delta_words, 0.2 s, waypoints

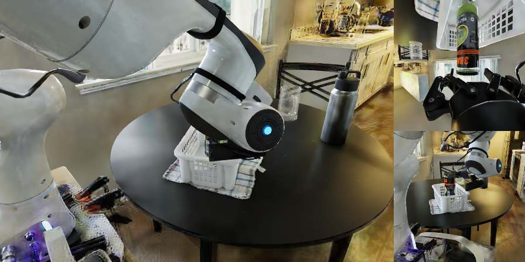R 57 276 662, -13 30 94, -99 -1 -14, 88. Camera 490, -1 45 89, 100 2 0

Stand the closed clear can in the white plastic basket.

R up 52 near 24 tipnear 1 ccw 1
